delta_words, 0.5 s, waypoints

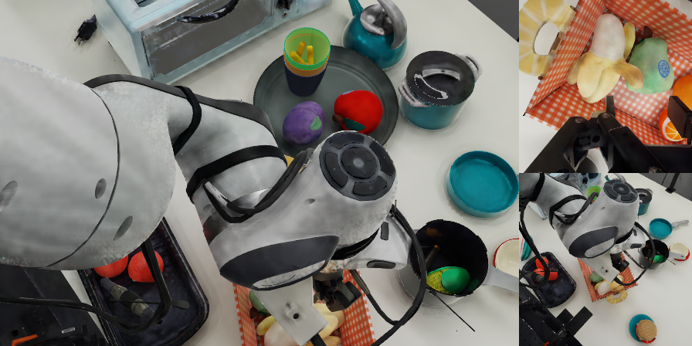R 61 824 260, -7 100 1, -63 -6 77, 55. Camera 960, 0 89 45, 100 0 0

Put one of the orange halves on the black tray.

R left 33 down 28 away 89 tipaway 9 ccw 23 tipleft 8 open 7
